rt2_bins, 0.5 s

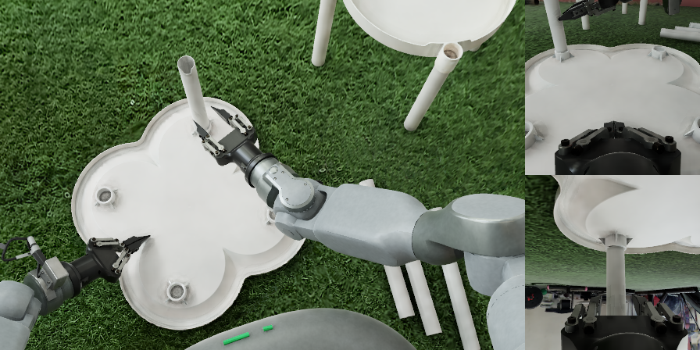R 620 -15 117, 85 39 -34, -42 91 -1, 43. L 441 158 22, 34 -78 -53, -92 -40 -1, 0. Camera 119 8 1248, 30 -8 -95, -26 -96 0

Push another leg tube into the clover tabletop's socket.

0 92 102 132 121 158 121 141 128 128 128 128 128 128 255
